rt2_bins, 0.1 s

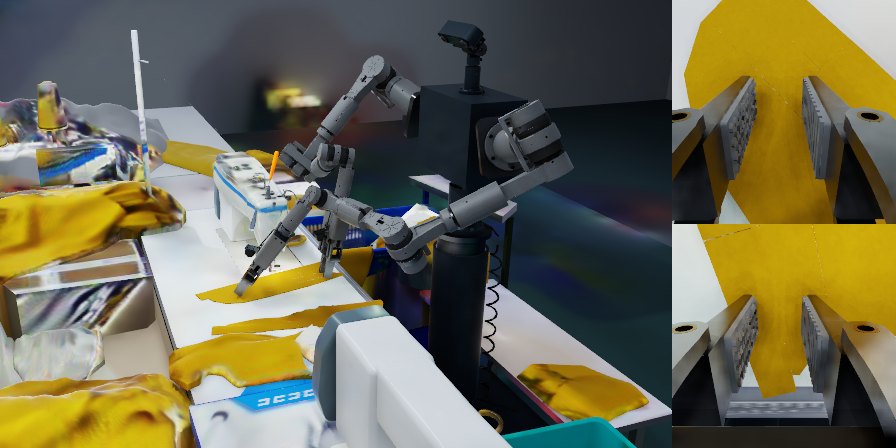R 322 -93 18, 21 1 -98, 0 -100 -1, 25. L 568 -56 22, 51 -28 -81, -48 -88 0, 26. Camera 946 1672 838, -33 -88 -34, -94 35 0

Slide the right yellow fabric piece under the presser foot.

0 128 128 128 128 128 128 179 128 128 128 128 128 128 177
